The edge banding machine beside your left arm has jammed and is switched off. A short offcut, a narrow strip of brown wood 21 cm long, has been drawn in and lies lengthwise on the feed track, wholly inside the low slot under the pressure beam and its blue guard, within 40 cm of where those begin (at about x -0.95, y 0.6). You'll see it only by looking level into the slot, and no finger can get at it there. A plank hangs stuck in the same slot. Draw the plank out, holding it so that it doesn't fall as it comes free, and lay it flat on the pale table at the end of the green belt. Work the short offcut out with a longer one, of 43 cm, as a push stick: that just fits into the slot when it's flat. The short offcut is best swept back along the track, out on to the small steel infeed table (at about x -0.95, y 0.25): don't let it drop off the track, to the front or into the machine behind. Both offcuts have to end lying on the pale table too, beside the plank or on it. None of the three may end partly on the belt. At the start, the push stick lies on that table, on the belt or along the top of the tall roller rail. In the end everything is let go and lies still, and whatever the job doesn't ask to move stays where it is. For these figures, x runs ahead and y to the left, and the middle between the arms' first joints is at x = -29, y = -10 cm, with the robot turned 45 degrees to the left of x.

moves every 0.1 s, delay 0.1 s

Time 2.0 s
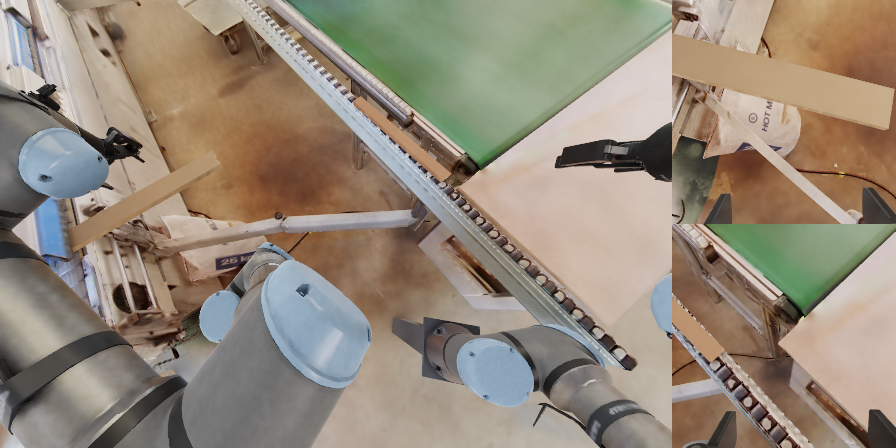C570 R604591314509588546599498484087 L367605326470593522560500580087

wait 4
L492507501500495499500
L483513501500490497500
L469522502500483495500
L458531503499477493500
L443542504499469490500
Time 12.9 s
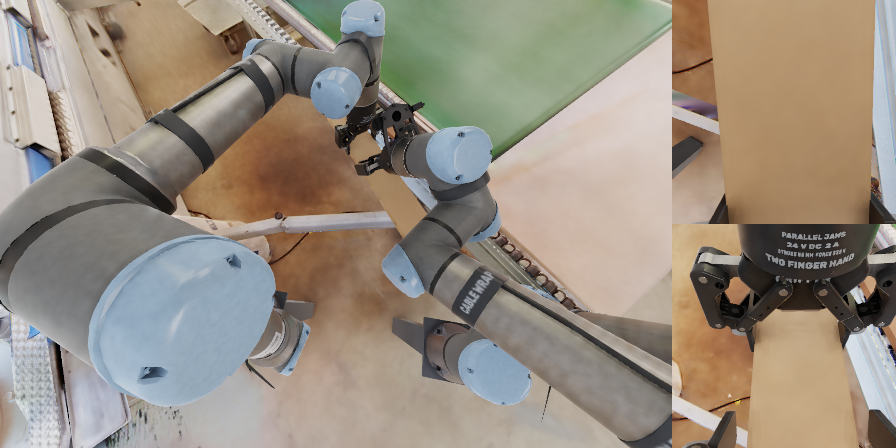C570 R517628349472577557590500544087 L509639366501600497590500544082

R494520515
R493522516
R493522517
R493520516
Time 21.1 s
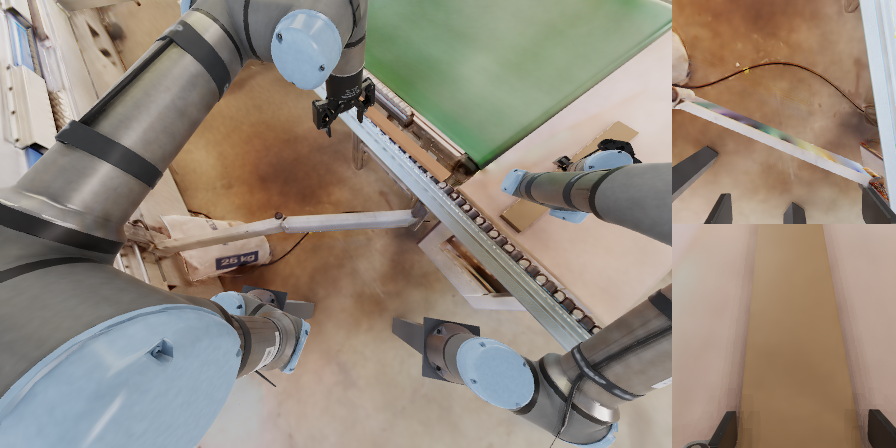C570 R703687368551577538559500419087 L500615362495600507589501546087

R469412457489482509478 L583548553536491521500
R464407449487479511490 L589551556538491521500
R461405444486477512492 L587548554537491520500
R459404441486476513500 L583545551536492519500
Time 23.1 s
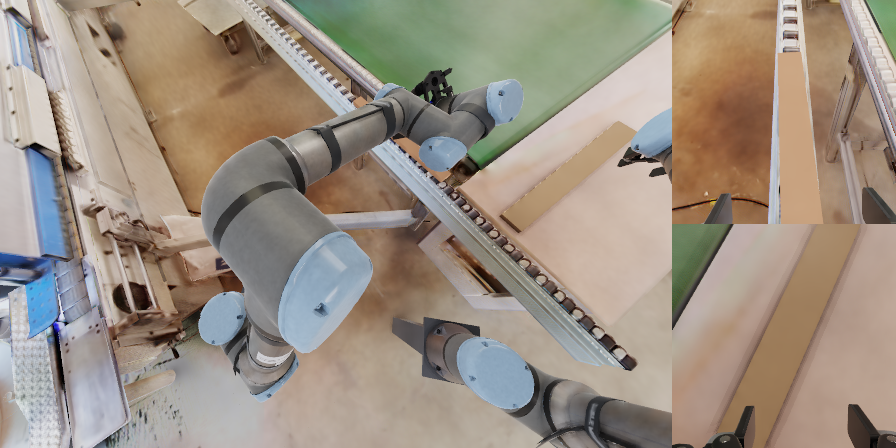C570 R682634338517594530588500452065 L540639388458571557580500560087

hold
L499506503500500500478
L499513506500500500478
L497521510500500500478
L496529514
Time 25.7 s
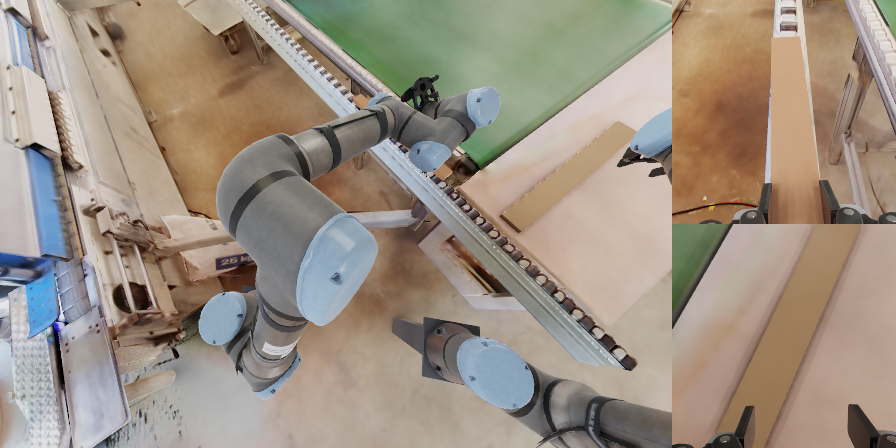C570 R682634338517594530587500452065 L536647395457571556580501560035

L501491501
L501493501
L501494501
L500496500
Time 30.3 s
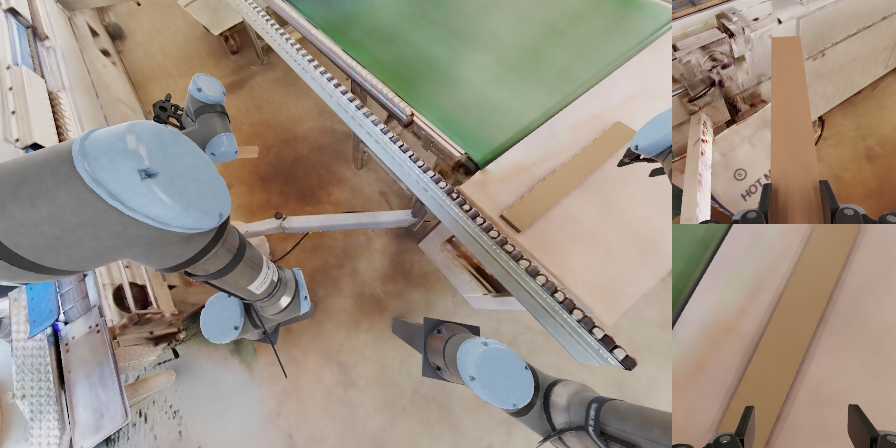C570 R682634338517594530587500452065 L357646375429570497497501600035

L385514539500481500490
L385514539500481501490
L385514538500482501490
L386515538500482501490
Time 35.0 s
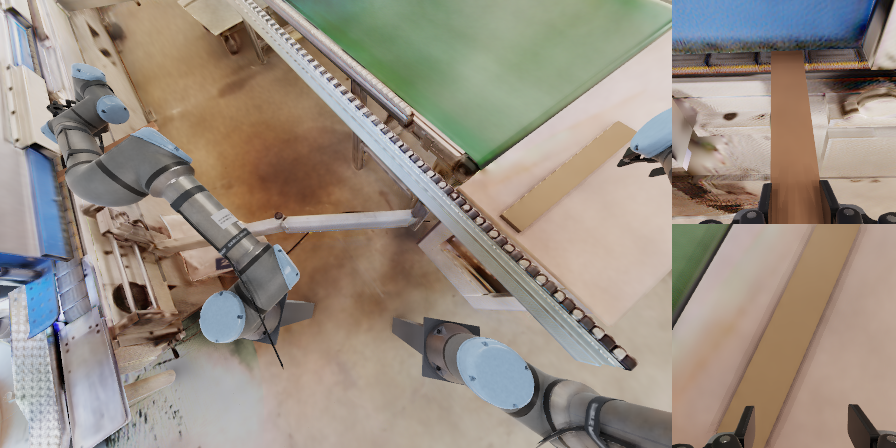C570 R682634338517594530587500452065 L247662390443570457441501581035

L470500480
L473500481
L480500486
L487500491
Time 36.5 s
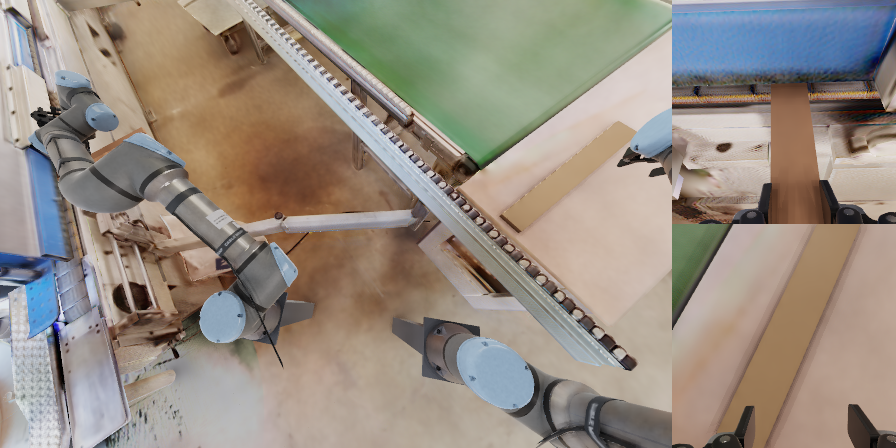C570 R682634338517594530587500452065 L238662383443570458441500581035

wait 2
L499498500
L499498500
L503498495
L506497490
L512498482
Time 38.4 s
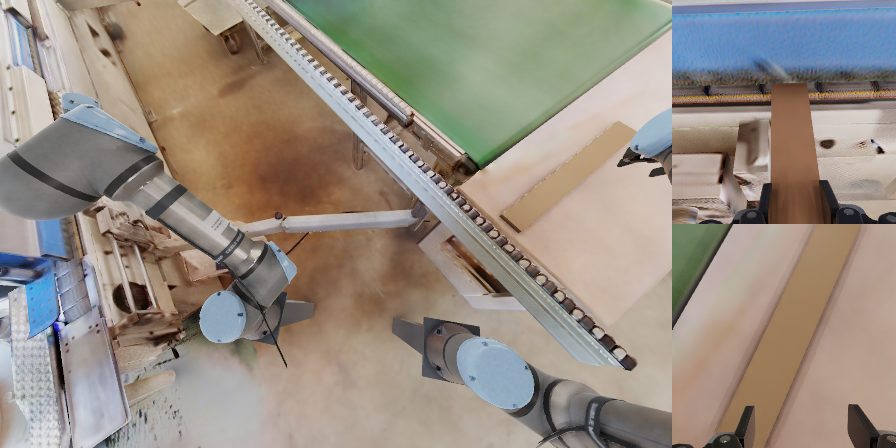C570 R682634338517594530587500452065 L259661355443570457441500581035

L540502446
L540501446
L539501446
L539501446
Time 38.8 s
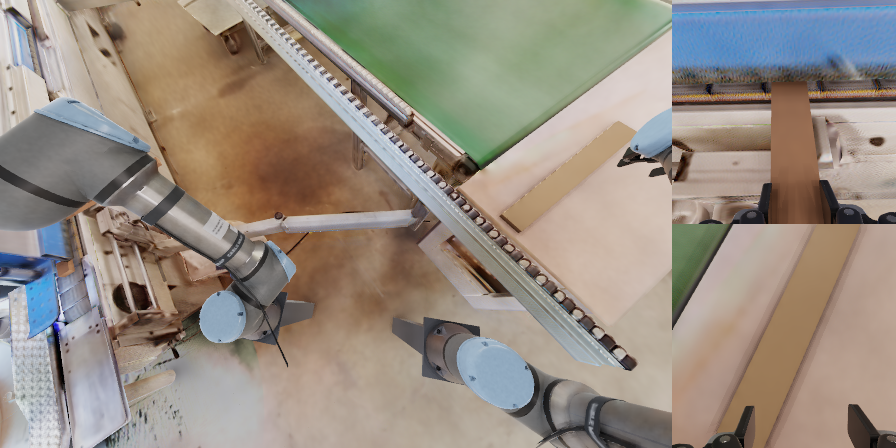C570 R682634338517594530587500452065 L269661342442570457441500581035

L539502446
L540502446
L540502446
L540502446
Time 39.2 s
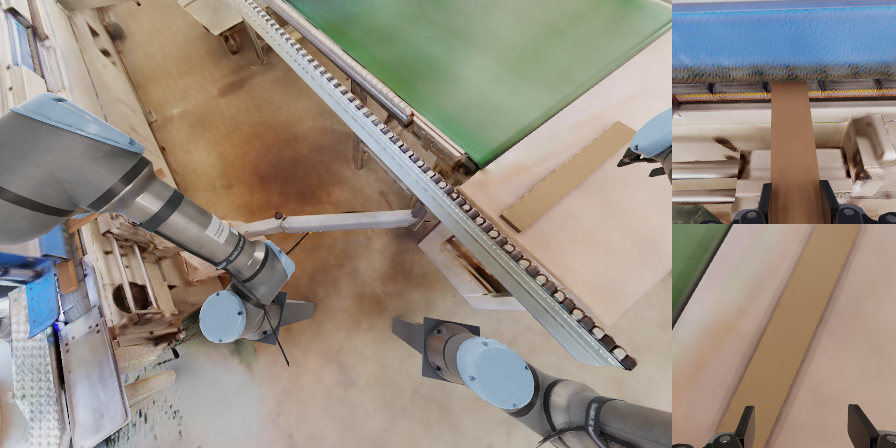C570 R682634338517594530587500452065 L278661329442570457441500581035

L540501446
L540501446
L540501446
L539502446
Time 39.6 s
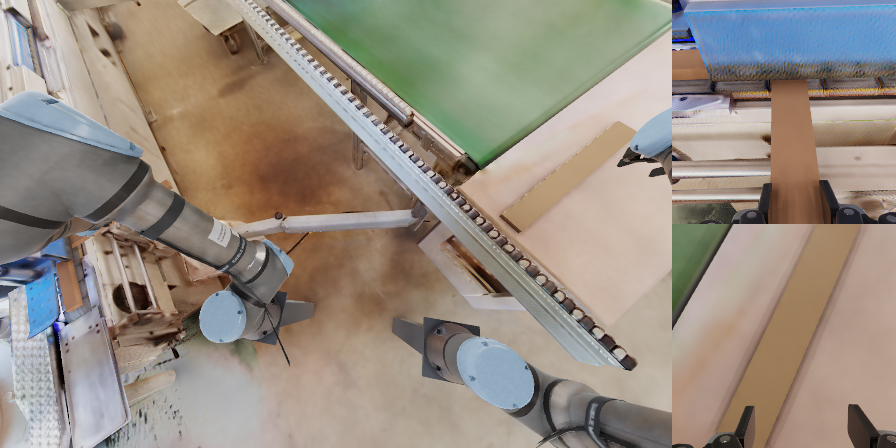C570 R682634338517594530587500452065 L288661317442570457441500581035

L539502446
L539502446
L540502446
L540501446
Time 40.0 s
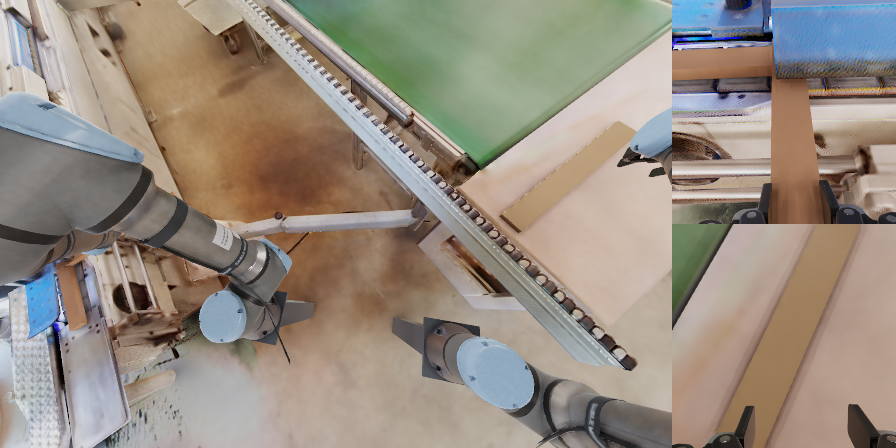C570 R682634338517594530587500452065 L297661304442570458441500581035

L540501446
L540501446
L540502446
L540502447
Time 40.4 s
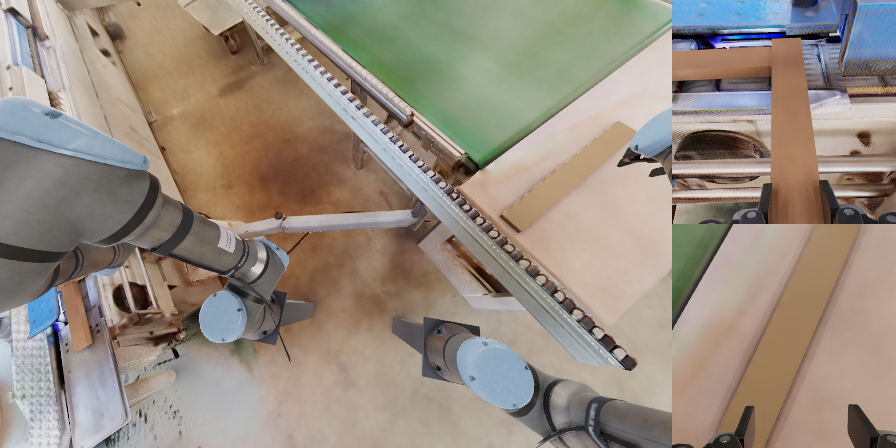C570 R682634338517594530587500452065 L307661291442570458441500581036

L540502447
L539502448
L538502448
L537502451
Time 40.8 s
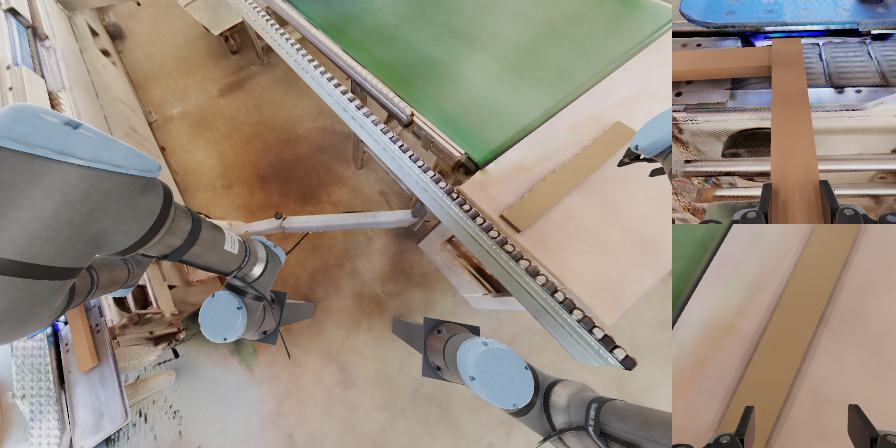C570 R682634338517594530587500452065 L317661278442570458441500581036

L535501453
L531501459
L527501464
L519501475
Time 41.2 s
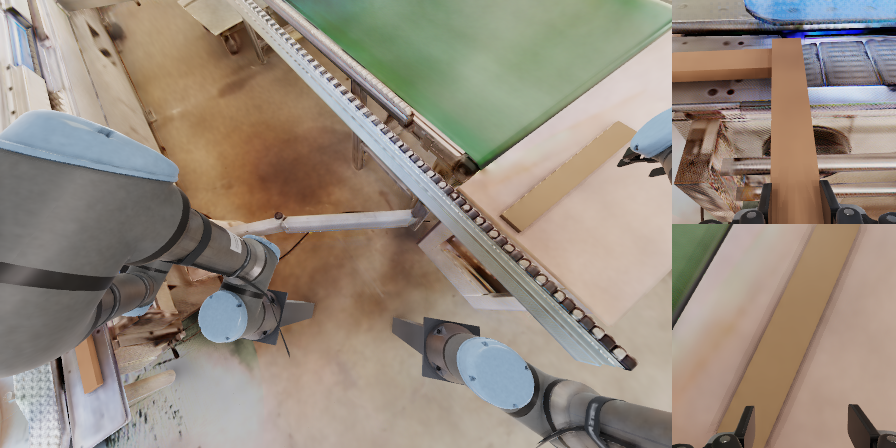C570 R682634338517594530587500452065 L326661266442570458441500581036

L512501484
L507501492
L503501496
L502501498
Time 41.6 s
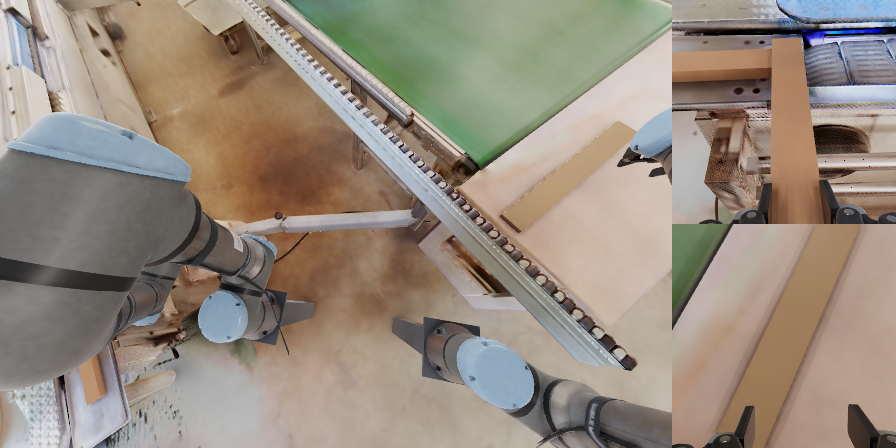C570 R682634338517594530587500452065 L329661262442570458441500581036

hold
hold
hold
hold
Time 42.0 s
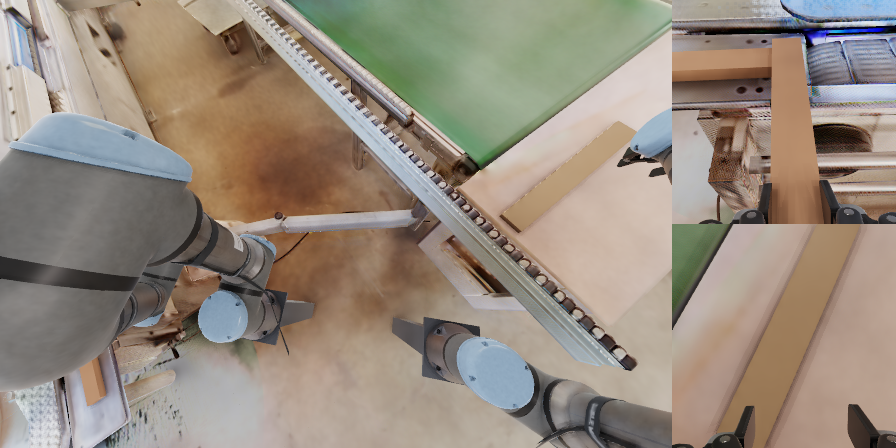C570 R682634338517594530587500452065 L329661261442570458441500581036

hold
R491499501500496500500 L497499507
R482499502500491500500 L495497514
R473498503500487500500 L498492529500502500490
R467497504500484500500 L502488543500504500490
R464497504500483500500 L510481565500508500490
R463496504500483500500 L516476582500511500490
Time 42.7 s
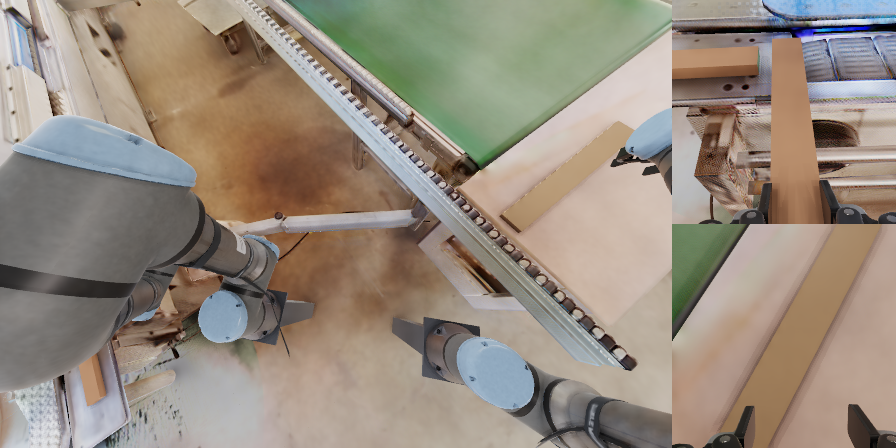C570 R676633338513594532592500461065 L329660269442570459443500582036

R455495505500479500500 L526473595500518501490
R447495506500475500500 L534472603500524501490
R439494506500471500500 L545474605500533501490
R432494507500468500500 L553476605500541500490
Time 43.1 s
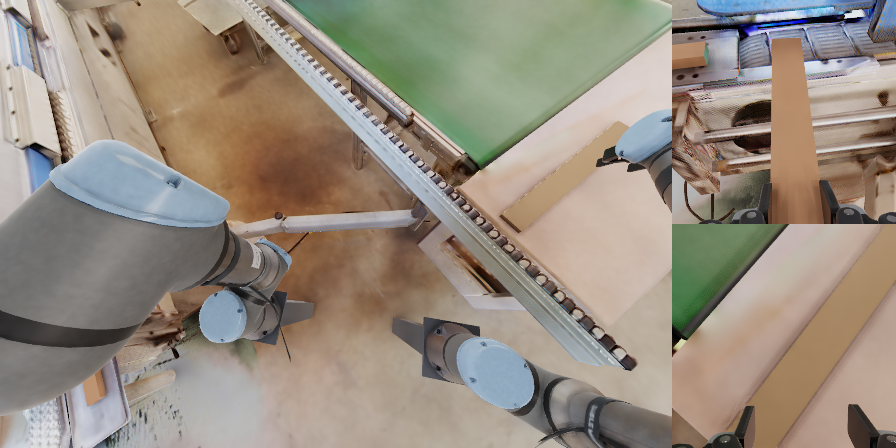C570 R665632340507594534598500478065 L335654292436570469457500590036

R429493507500466500500 L561479604500547500490
R426493507500465500500 L566481602500552500490
R425493507500465500500 L572482598500555500490
R425493507500465500500 L578483593500557500490
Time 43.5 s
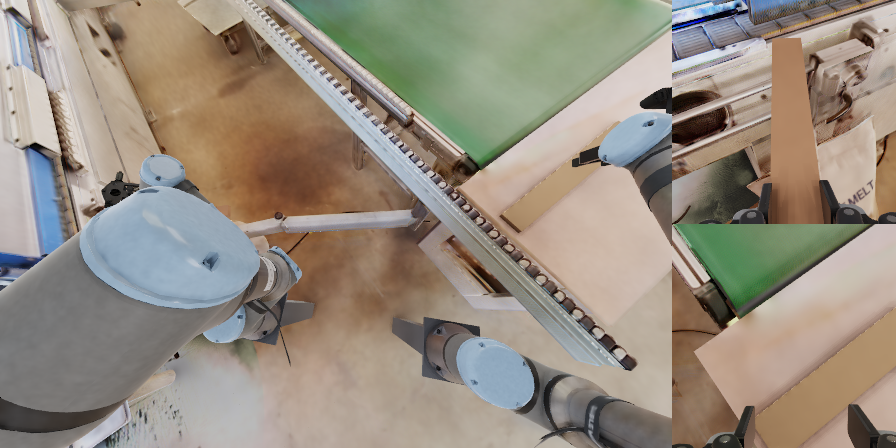C570 R648630341498594534600500507065 L348649317429570496495500600036

R425493507500464500500 L584484585500558501490
R425492507500464500500 L590484578500558501490
R425492507500464500500 L596484569501559501490
R425492507500464500500 L601484561501559501490
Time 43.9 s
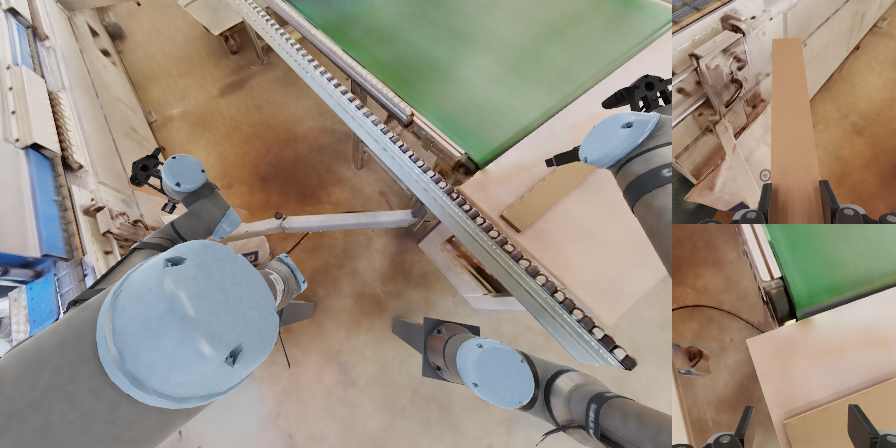C570 R632629343489594533595500532065 L366646336434570526536500593036

R425493506500464500500 L607484552501559500490
R425493506500465500500 L612484545500559500490
R425492507500465500500 L617485536500558500490
R425491507500465500500 L620486529500558501490
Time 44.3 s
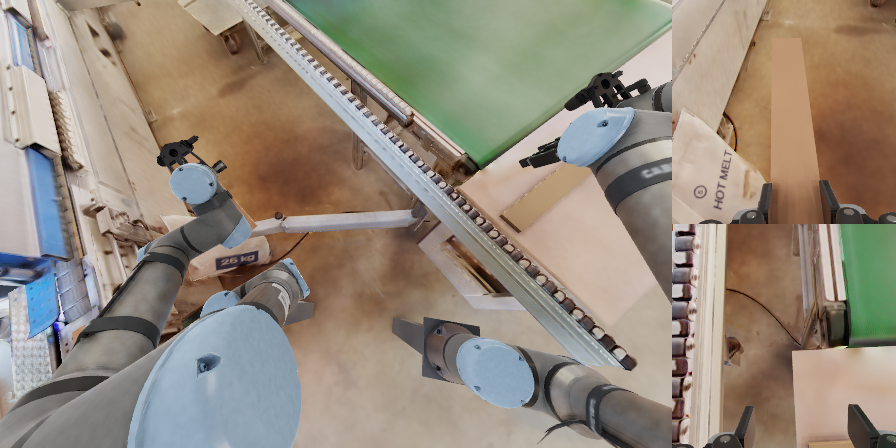C570 R614627344480594528581500558065 L390642350454570554576500565036

R425491507500464500500 L622487521500557501490
R425491507500464500500 L623488515500556500490
R425491507500464500500 L624488508500556500490
R425492507500464500500 L624489504500555500490
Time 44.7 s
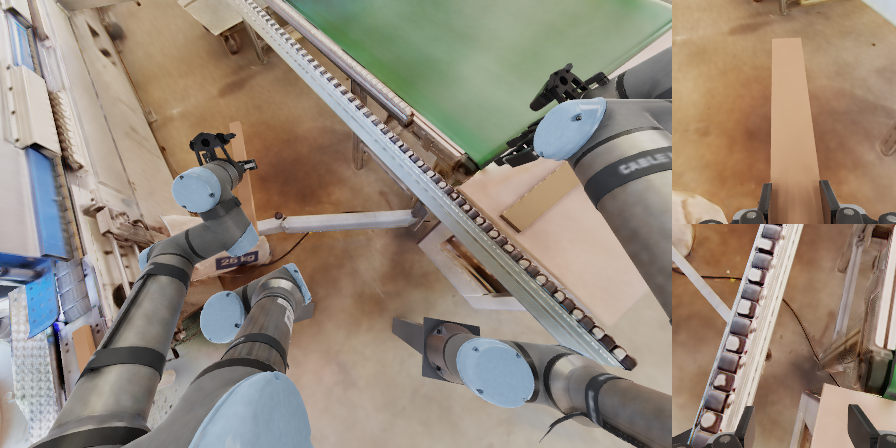C570 R596625346473594521561500580065 L419639356484570569597500523036

R425492507500464500500 L624488498501555500490
R425492507500464501500 L624488494501554500490
R425492507500465501500 L623489489501553500490
R425492507500465501500 L623490485501552500490
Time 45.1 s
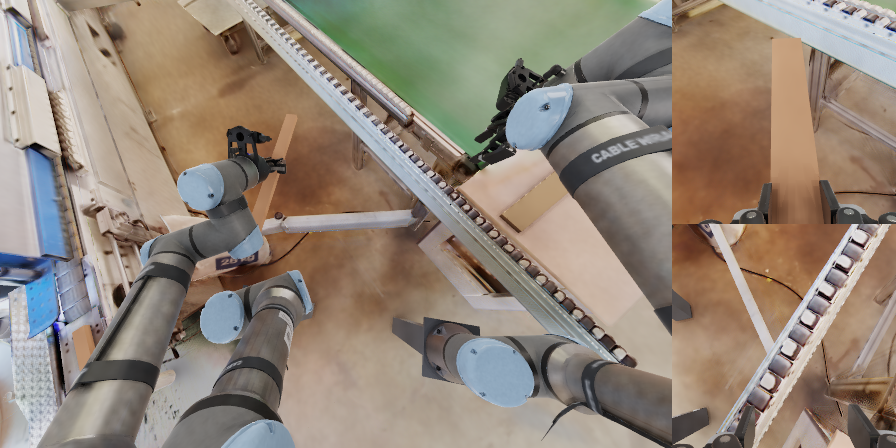C570 R578623348468594512534500594065 L449637357516570569597500477036

R427493507500465500500 L622490481500552500490
R429493506500466500500 L622491478500551500490
R438494506500470500500 L621491476500551500490
R446495505500474500500 L621491475500551500490
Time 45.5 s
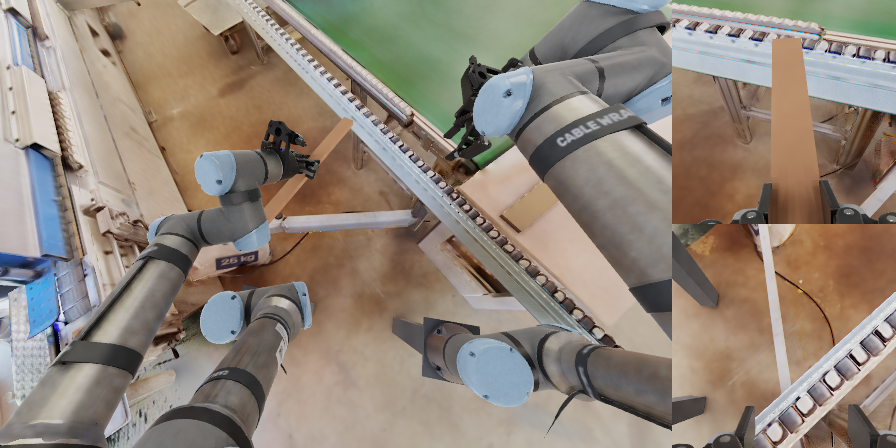C570 R561622349466594502506500600065 L478635354544570556579500438036

R453495504500477500500 L615492475500548499490
R458496504500480500500 L610493476500546499490
R460496504500481500500 L589494480500537499490
R461496504500482500500 L571495484500530500490
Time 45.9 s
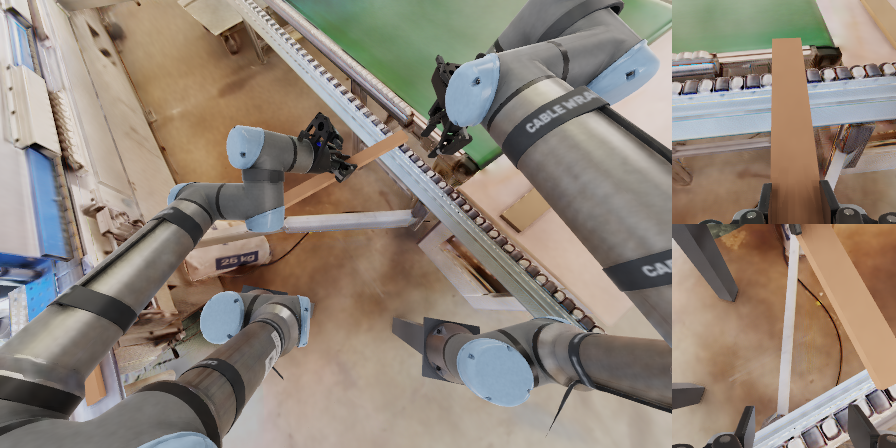C570 R549620350466594495486500599065 L506633348563570534548500412036

R471497503500486500500 L546497489500519500490
R480498502500490500500 L528498493500512500490
R488499501500494500500 L515499496500506500490
R494500501 L507499498500503500490
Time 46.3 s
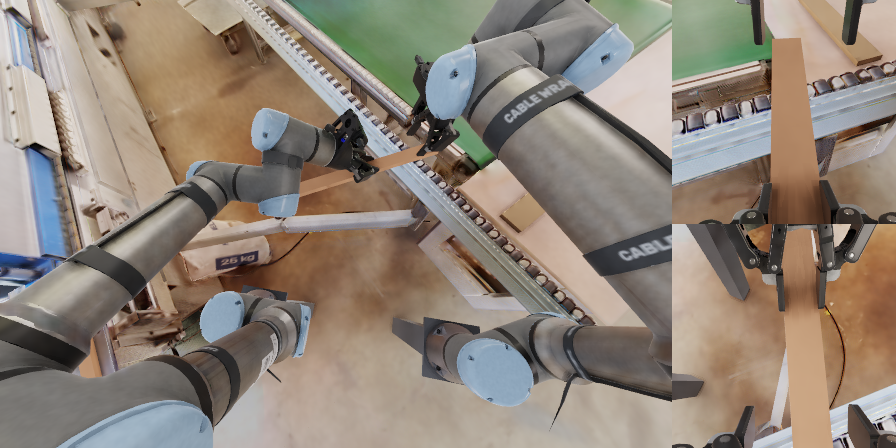C570 R542620351467594491474500597065 L519632345568570521530500405036

R497500501 L504499499
L502499500
hold
hold
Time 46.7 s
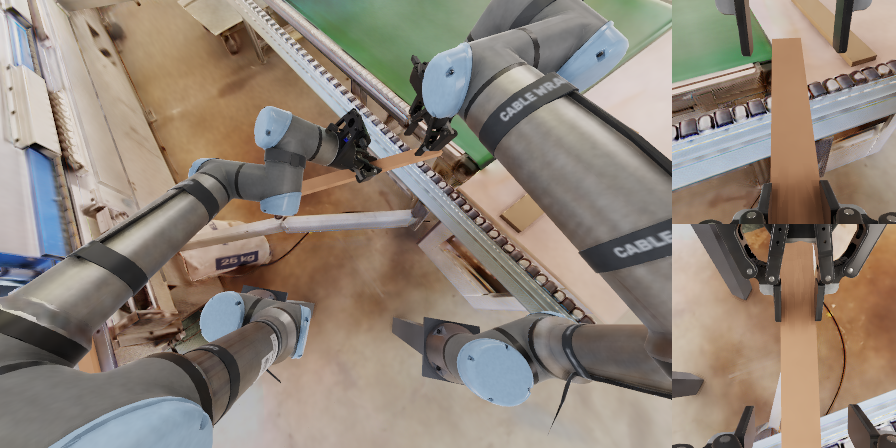C570 R541619351467594490472500596065 L521632345569570520528500404036

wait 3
R498507499
R496513499
R491525499
R488536498
R488537498
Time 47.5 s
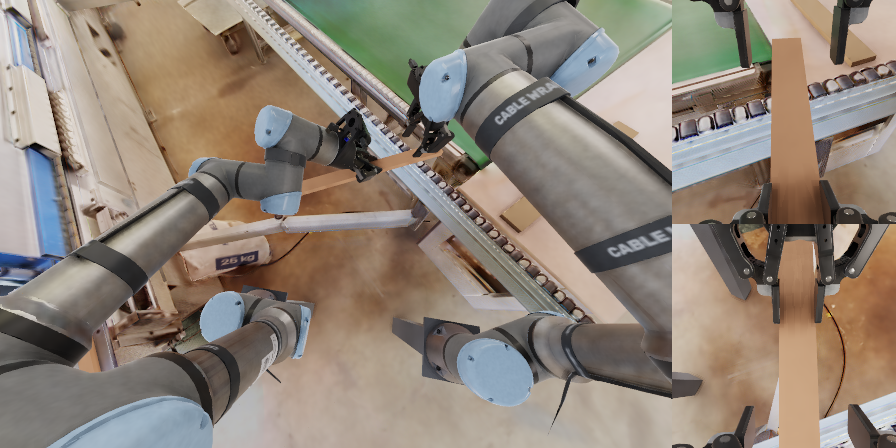C570 R540622351467594490472500596065 L521632345569570520528500404036

R488536497
R490531497
R491527497
R494519498
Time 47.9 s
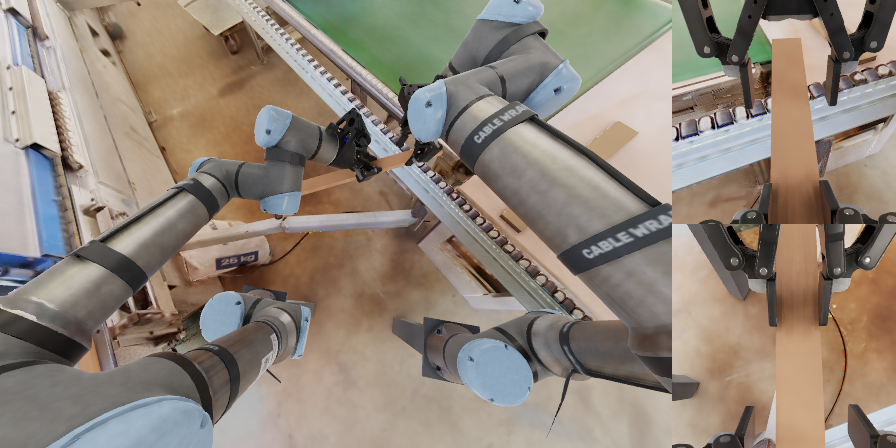C570 R537630350467594490472500596065 L521632345569570520528500404036

R496513498
R498508499500501500460
R499505499500501500460
R500503499500501500460
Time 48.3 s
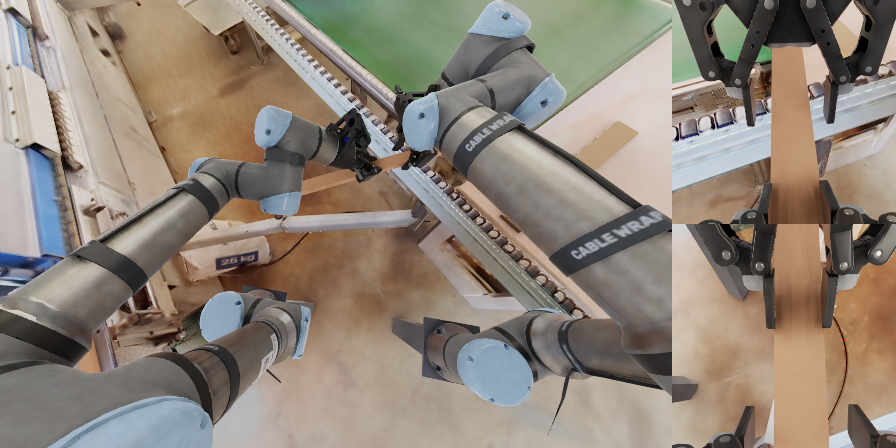C570 R536634350467594491472500596065 L521632345569570520528500404036

R500502499
R500501499500500500462
R500500500500500500476
R501500500500500500477
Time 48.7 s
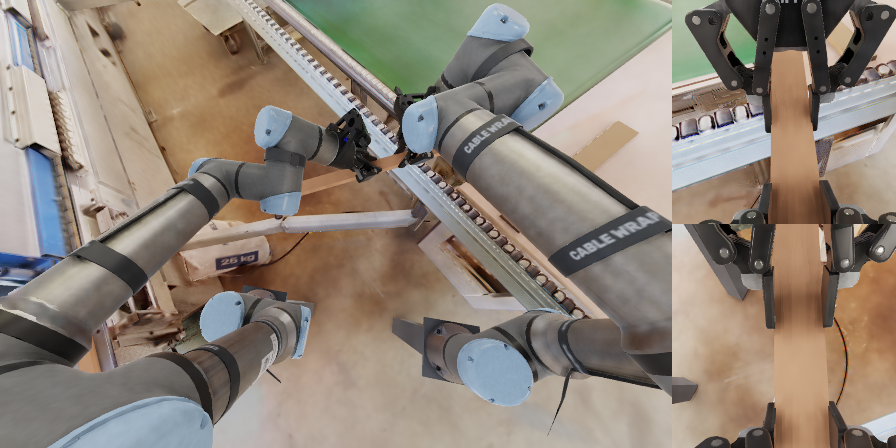C570 R535635350467594491473500596036 L521632345568570520528500404036

R501499500500500500477
hold
L500500499500500500540
L500499499500500500540
L500500499500500500540
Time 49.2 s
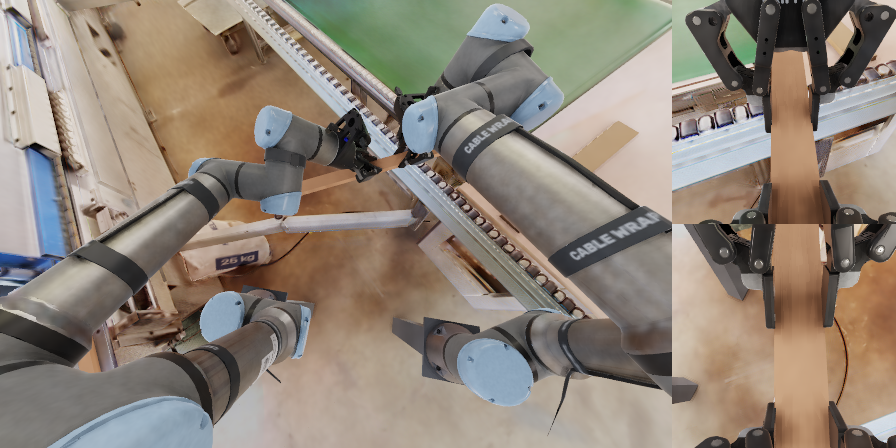C570 R536635350467594491473500596036 L521632345569570520528500404035

L499500500500500500540
L495494499500500500540
L490488499500500500531
L475471498500499500517
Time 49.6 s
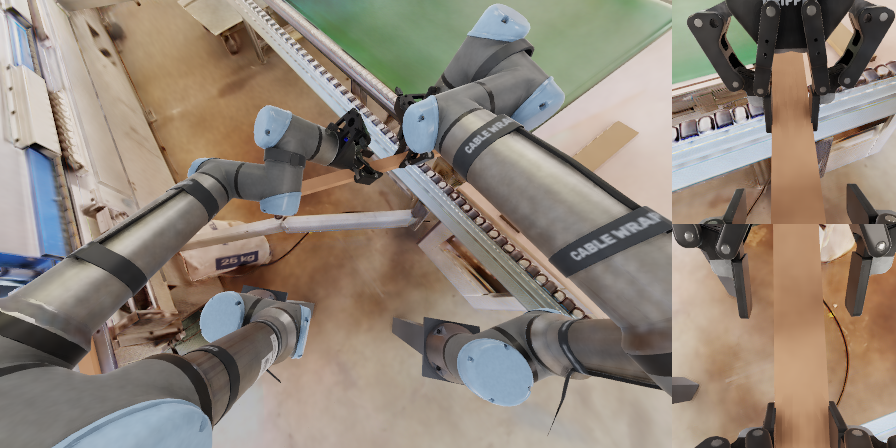C570 R536635350467594490473500596036 L520631345569570520528500404073

L462456497500499500512
R506500500500504500490 L437457495498493502508
R513500499500508500490 L417464492497488504500
R532500496500518500490 L401477490495482505500
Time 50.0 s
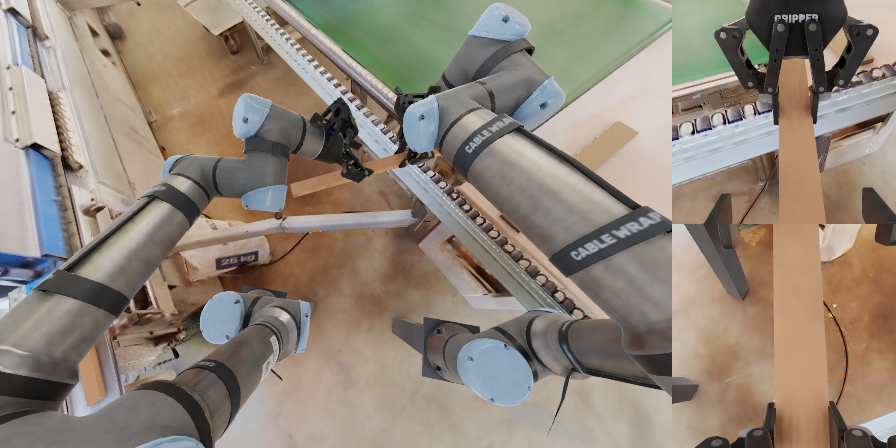C570 R536634350467594491473500596036 L512623344568570521530500405087

R549501493499527500490 L391488488495478506500
R568501491499538500490 L386497486494475507500
R582501489499546500490 L383501486494473507500
R592501488500551500490 L382504485493473508500
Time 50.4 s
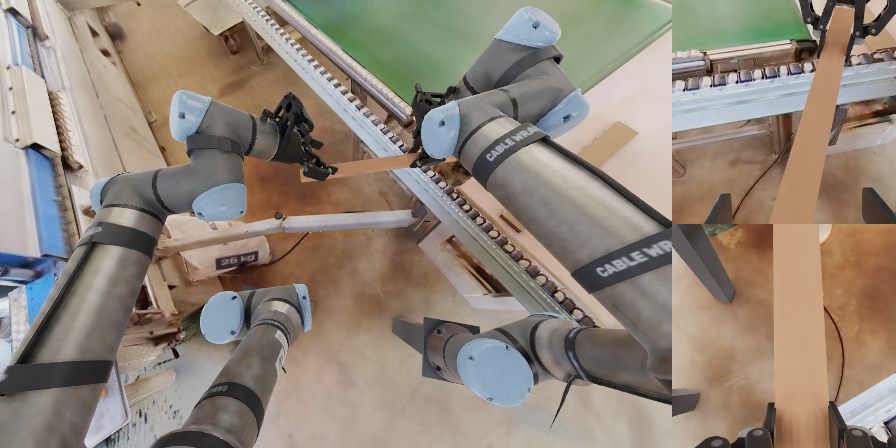C570 R546634349466594498493500600036 L486618342560574529546498411087

R597501487500554500490 L382505485493473508500
R600501487500556500490 L382505483493473507500
R601502486500557500490 L382505481493473507500
R603504486500557500490 L382504478493472507500
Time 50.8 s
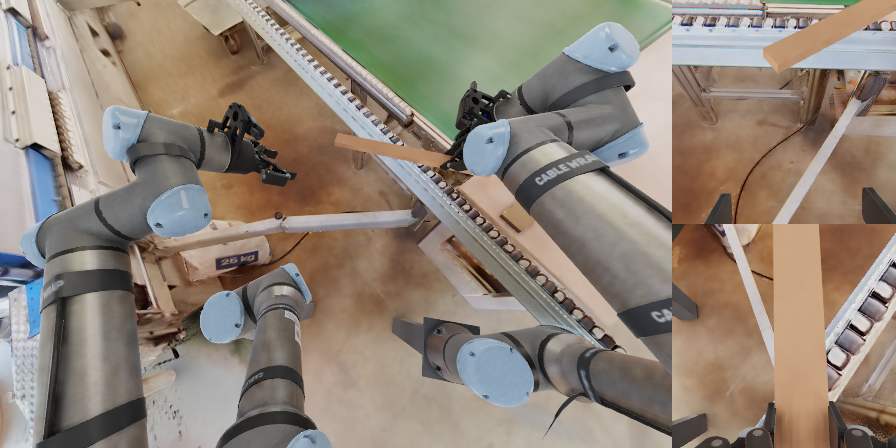C570 R569634347468594512536500593036 L458620338548580537565497424087

R604506486500557500490 L383504474493472507500
R606510486500557500490 L385504468493472506500
R607513485500557501490 L386504464493473506500
R608518485499557501490 L388505457492473505500
